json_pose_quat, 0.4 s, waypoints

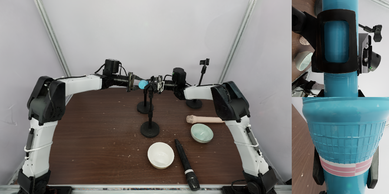R 488 3 210, 14 99 -1, 46 -6 88, 38. L 454 16 233, 11 -97 -23, 43 -16 89, 35. Camera -172 6 645, 78 0 -63, 0 -100 0
{"right": {"position": [0.488, 0.003, 0.210], "rotation": [0.120, -0.219, -0.676, -0.694], "gripper": 0.038}, "left": {"position": [0.454, 0.016, 0.233], "rotation": [0.614, 0.756, 0.207, -0.096], "gripper": 0.035}}

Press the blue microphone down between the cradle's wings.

{"right": {"position": [0.488, 0.004, 0.208], "rotation": [0.128, -0.222, -0.679, -0.688], "gripper": 0.077}, "left": {"position": [0.454, 0.016, 0.232], "rotation": [0.610, 0.755, 0.217, -0.100], "gripper": 0.074}}
